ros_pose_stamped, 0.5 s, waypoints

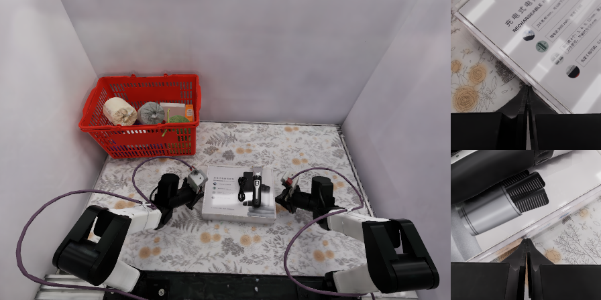R 314 -168 44, 49 74 -46, 83 -56 -1, 0. L 328 122 48, 59 -66 -46, -76 -65 -2, 0. Camera -86 41 858, 62 -1 -79, 2 -100 2
right_pose: {position: {x: 0.3145, y: -0.1680, z: 0.0444}, orientation: {x: -0.755, y: -0.401, z: -0.456, w: 0.248}}
right_gripper: {position: 0.0000}
left_pose: {position: {x: 0.3283, y: 0.1217, z: 0.0477}, orientation: {x: 0.775, y: -0.361, z: 0.476, w: 0.207}}
left_gripper: {position: 0.0000}

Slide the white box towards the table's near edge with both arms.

right_pose: {position: {x: 0.3125, y: -0.2273, z: 0.0905}, orientation: {x: -0.737, y: -0.418, z: -0.460, w: 0.268}}
right_gripper: {position: 0.0352}
left_pose: {position: {x: 0.3113, y: 0.1792, z: 0.0889}, orientation: {x: 0.754, y: -0.388, z: 0.468, w: 0.249}}
left_gripper: {position: 0.0352}
